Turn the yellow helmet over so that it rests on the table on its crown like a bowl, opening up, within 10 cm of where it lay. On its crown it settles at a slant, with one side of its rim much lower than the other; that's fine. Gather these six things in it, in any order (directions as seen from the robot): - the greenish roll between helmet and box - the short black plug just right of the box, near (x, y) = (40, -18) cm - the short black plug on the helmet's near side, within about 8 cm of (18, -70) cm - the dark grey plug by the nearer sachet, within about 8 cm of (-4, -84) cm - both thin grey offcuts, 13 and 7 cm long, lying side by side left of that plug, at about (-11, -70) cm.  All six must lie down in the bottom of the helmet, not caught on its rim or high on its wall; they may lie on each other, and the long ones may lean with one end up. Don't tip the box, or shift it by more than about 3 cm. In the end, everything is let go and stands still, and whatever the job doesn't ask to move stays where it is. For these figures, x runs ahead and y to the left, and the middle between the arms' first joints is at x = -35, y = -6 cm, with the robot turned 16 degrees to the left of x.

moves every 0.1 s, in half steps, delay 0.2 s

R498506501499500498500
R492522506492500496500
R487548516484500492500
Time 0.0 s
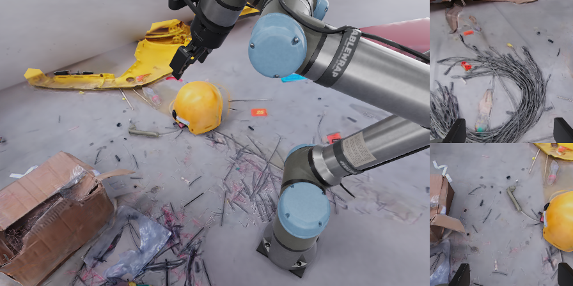C547 R483596401457586528558502582088 L360594220457586528557502582087

R481574528476498489500
R480596539467498488500
R481614553458500492500
R489624567450504498500
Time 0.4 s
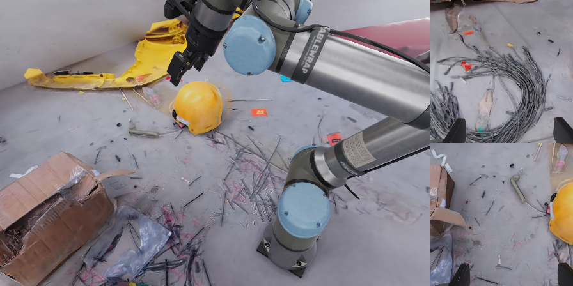C547 R480606404462591518557508582088 L360594220457586528557502582087

R502632583447508507500
R516634594444510516500
R533632606445516528500
R552626614449522535500
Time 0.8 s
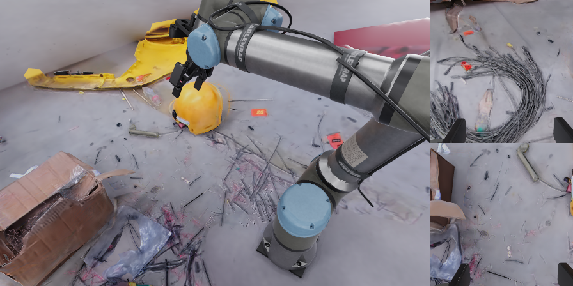C547 R479628417462592490559533574088 L360594220457586528557502582087

R569618619455528543500
R586608618462532548500
R599596613470536552500
R607584604477538549500
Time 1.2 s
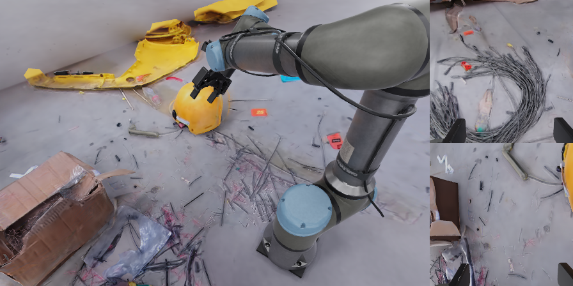C547 R488651437439573470556567550088 L360594220457586528557502582087

R609572590485536545500
R600560572489532537500
R582544552494526528500
R552526533498518517500
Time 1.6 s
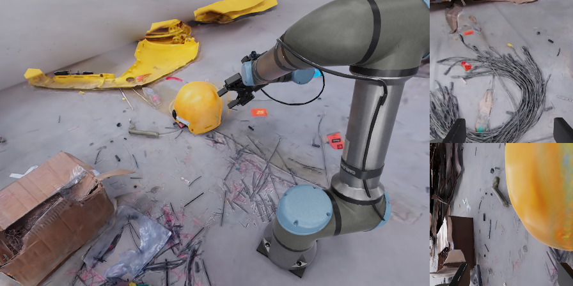C547 R507666455414547478541587528088 L360594220457586528557502582087

R524510514501508507500
R505504503
hold
hold
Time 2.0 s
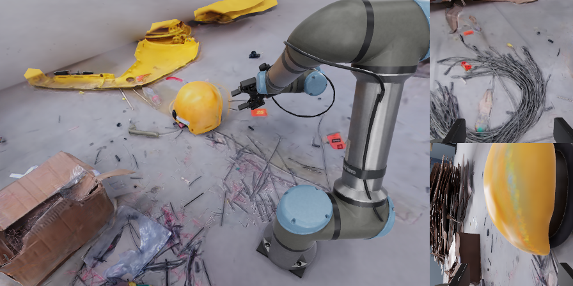C547 R516670461408538487534591522088 L360594220457586528557502582087

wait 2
R495510504499500506500
R489520509499502511500
R484526512498502514500
R484526512498504514500
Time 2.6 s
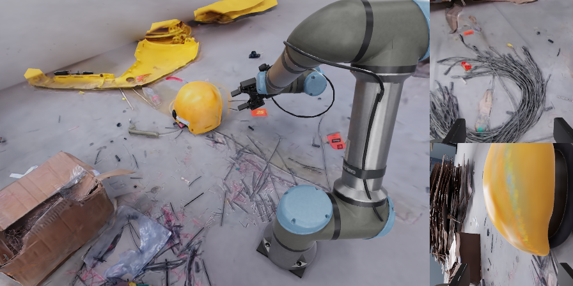C547 R516671461408536487533592522088 L360594220457586528557502582087

R482524509498502514500
R481524508497502515500
R479524509498502517500
R485516507499502511500
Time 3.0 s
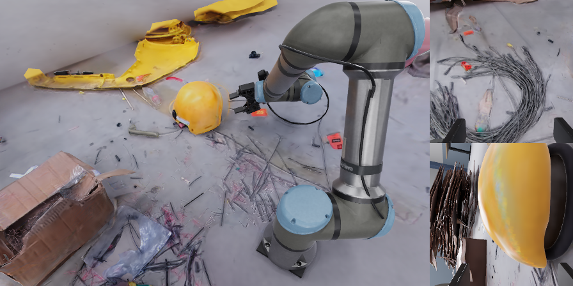C547 R513676464405527488525595521088 L360594220457586528557502582087

R482512506500502513500
R478512502497502515500
R477516503496502518500
R474512500499502511500
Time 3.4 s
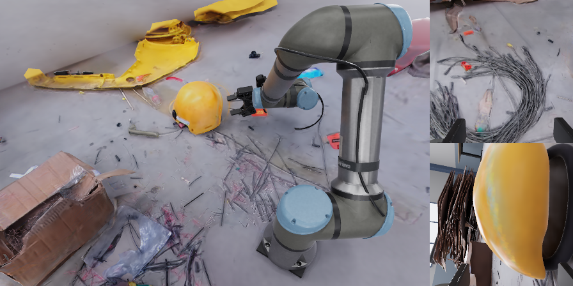C547 R510679465402519489517597519088 L360594220457586528557502582087

R472510500
R473508498
R475506497
R472504494498498501500
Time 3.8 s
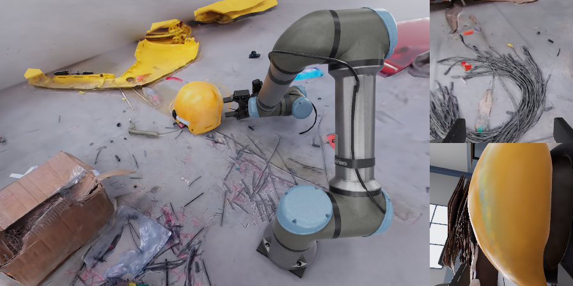C547 R505681465401513490511598519088 L360594220457586528557502582087

R467502493
R478502495
R478502495500498500500
R475502494
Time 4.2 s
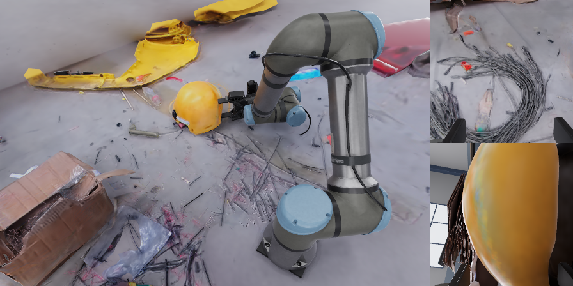C547 R500681465401512489510598519088 L360594220457586528557502582087

R465502494500496500500
R478502497
R487490500
R496478501
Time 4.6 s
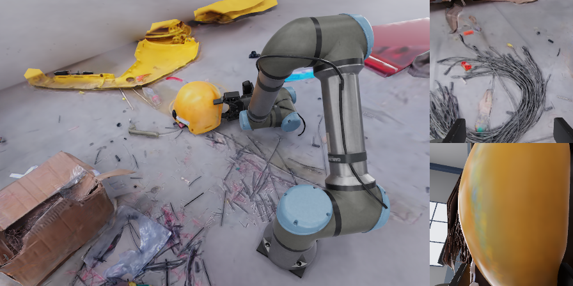C547 R495681464401512488510598519088 L360594220457586528557502582087

R493468501
R493470501
R493470501
R493468501503500500500
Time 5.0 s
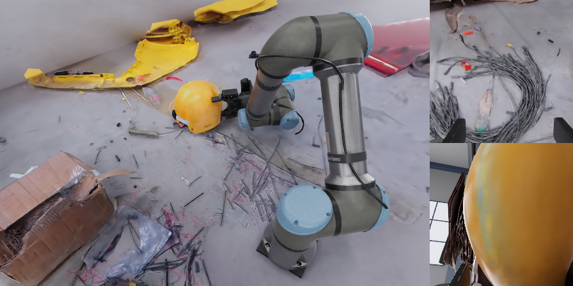C547 R494678464402512487510598519088 L360594220457586528557502582087

R491464502
R493472501
R491472502
R488470501503498500500
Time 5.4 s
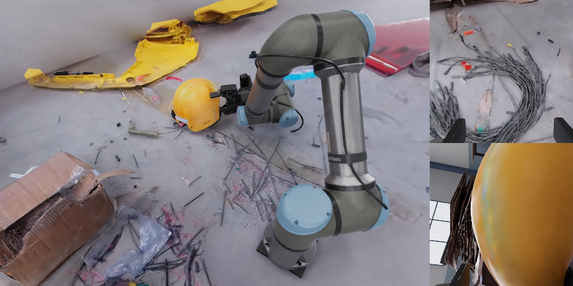C547 R493673464402512488510598520088 L360594220457586528557502582087

R487466503
R485468504
R485468504503500500500
R485468504
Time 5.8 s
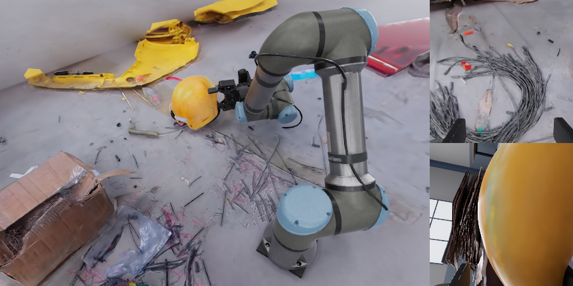C547 R491668465402512487510597521088 L360594220457586528557502582087

R485470504
R484470505
R482470506503500500500
R482470506
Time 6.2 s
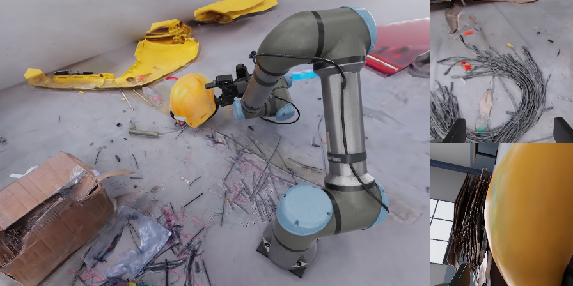C547 R488663466402513487510597522088 L360594220457586528557502582087

R482470506
R481470505503500500500
R487478503503500500460
R494488499503500500460
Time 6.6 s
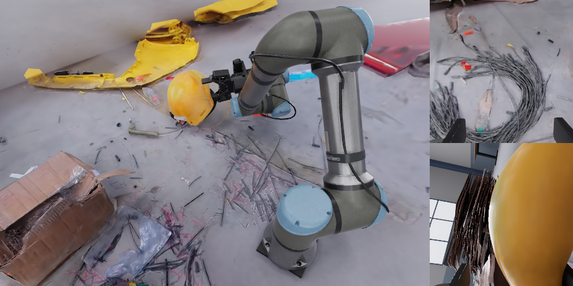C547 R485658467402513488510597522088 L360594220457586528557502582087

R500494500501498502460
R500494500501498502460
R500494500500500500460
R502494499502500499460
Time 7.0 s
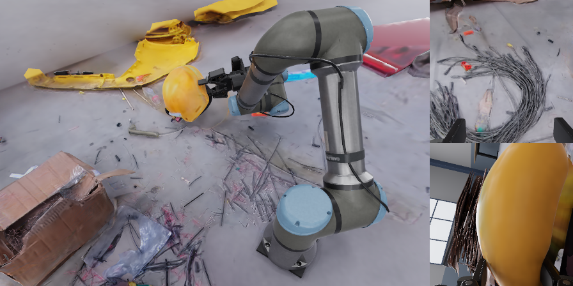C547 R484657467402513487510597523056 L360594220457586528557502582087

R502496499502500499460
R499498498501498502460
hold
hold
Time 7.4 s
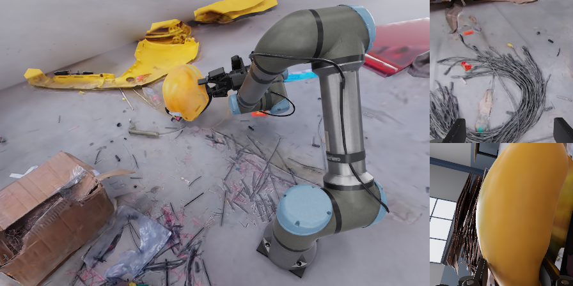C547 R484656467402513487510597524055 L360594220457586528557502582087

hold
hold
hold
hold
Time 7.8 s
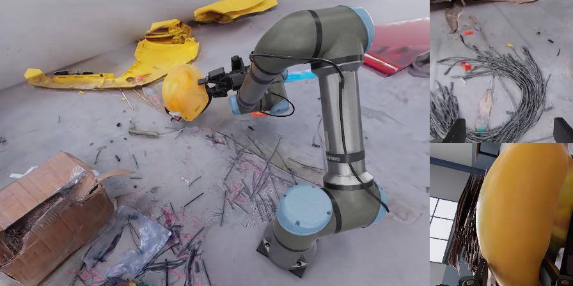C547 R484656467402512487509597524055 L360594220457586528557502582087

R499492498500504490490
R496484495499508480490
R491476492499510470490
R487474493500510467490
R488478494499508473490
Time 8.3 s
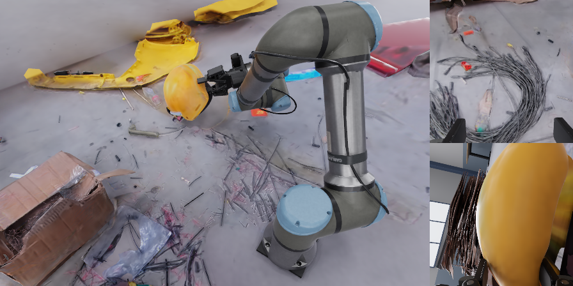C547 R484654467403520490518596523054 L360594220457586528557502582087

R489480496499510473490
R488480494499512470490
R488480494500510472490
R486482496499510470490
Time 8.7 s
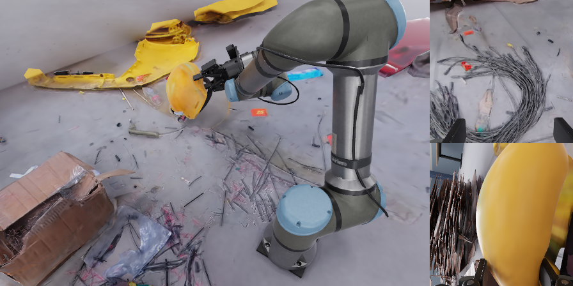C547 R482651466408538496536591521054 L360594220457586528557502582087

R485484497498510466490
R485482497500510474490
R483488498500510472490
R482492499498512468490
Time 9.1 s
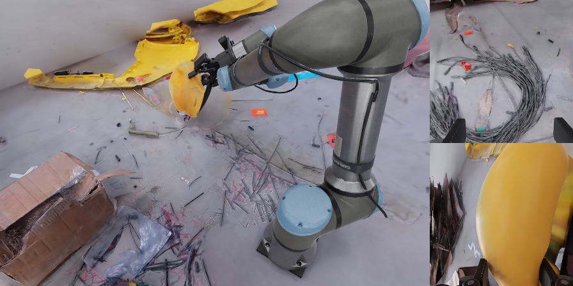C547 R479647465417556501555581518054 L360594220457586528557502582087

R475492497499514457490
R476496499501514459490
R473504498499514457490
R473508501499514457490
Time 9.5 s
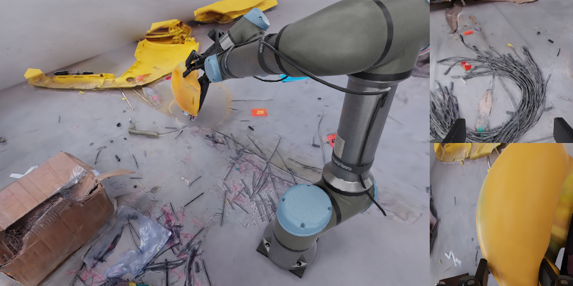C547 R476646464432573507573568512054 L360594220457586528557502582087

R474514503499514460490
R475518504499514460490
R482512504499510473490
R482516504500510474490
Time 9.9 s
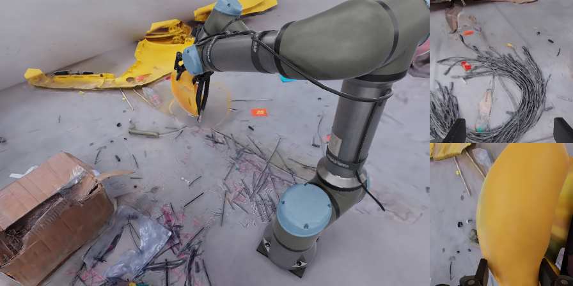C547 R472648464454588512589546505053 L360594220457586528557502582087

R484520502499510473490
R481520502500510472490
R484522502499510473490
R484524505499510473490
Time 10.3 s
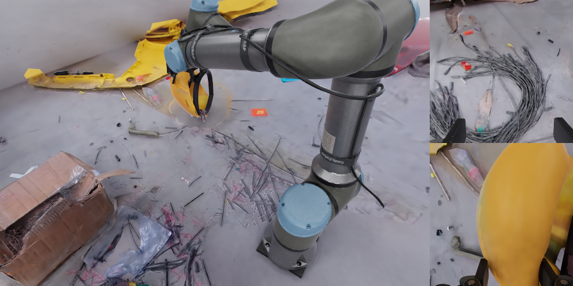C547 R468651464471595514596529499053 L360594220457586528557502582087

R484524505499510473490
R484524505500510472490
R485528504500510472490
R484528505499510470490
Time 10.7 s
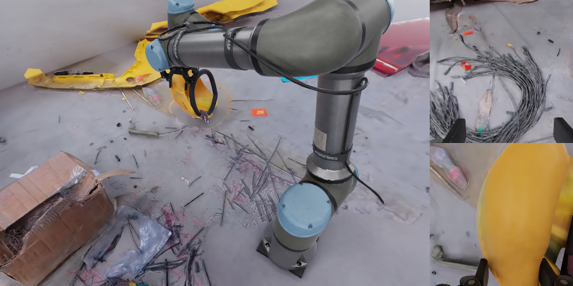C547 R466655465489598514599512493053 L360594220457586528557502582087

R488528507498510471490
R488528507498510471490
R488528507500510472490
R487530506500508472490
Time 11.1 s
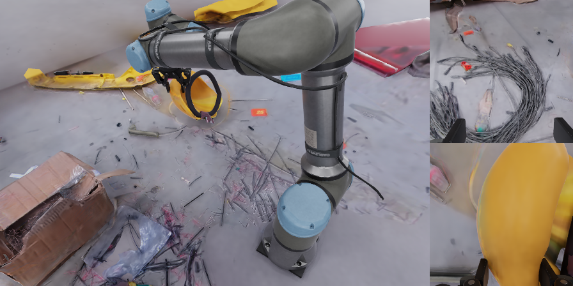C547 R464660466508599514599494486053 L360594220457586528557502582087

R488530507500510472490
R488532507499510473490
R494520505501506482490
R494522505499506483490
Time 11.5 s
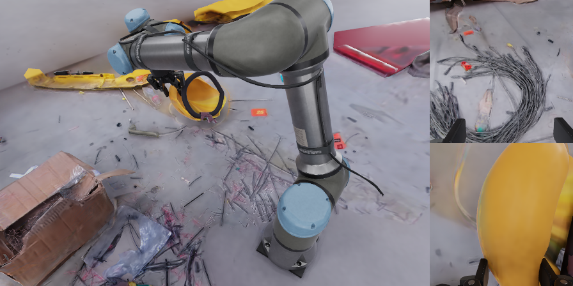C547 R462665467526596513595476481053 L360594220457586528557502582087

R497524505499506480490
R492532506499510473490
R495524504499506480490
R495524507501506482490
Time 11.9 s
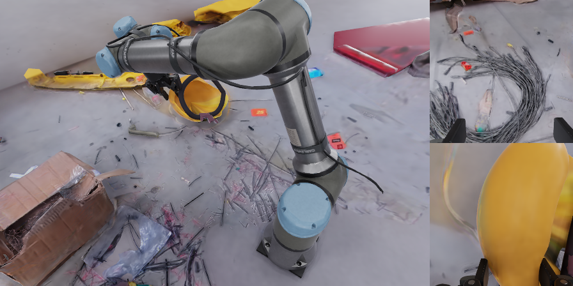C547 R461669468539592511591465477053 L360594220457586528557502582087

R498528507501506482490
R495534507500508477490
R497534505498508478490
R498522504499504486490
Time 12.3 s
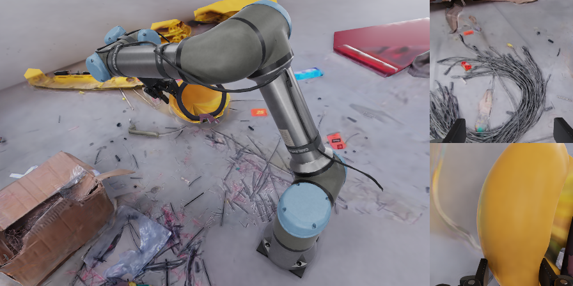C547 R460674468550586509584453473053 L360594220457586528557502582087

R498522504501504489490
R500526503501504489490
R498534504500504484490
R500524503500502490490
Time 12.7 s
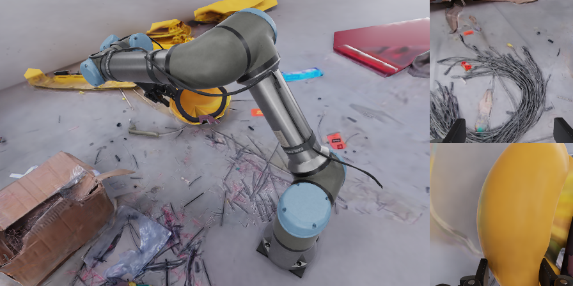C547 R460678469558581507579446470053 L360594220457586528557502582087

R500512503
hold
R500500500499500498514
R498500501499500498513
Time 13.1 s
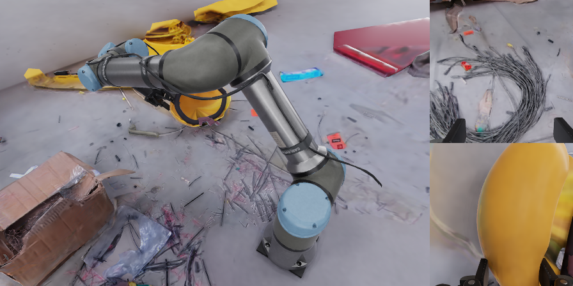C547 R459682469562578506575442469053 L360594220457586528557502582087

R496500501500500500513
R496500501500500500508
R492496499
R489492499
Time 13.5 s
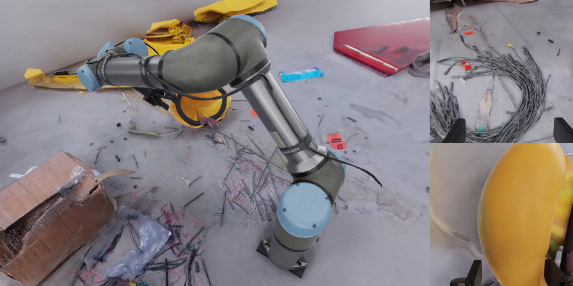C547 R459681470563578506575442469066 L360594220457586528557502582087

R500500500
R500500500
hold
R498496501
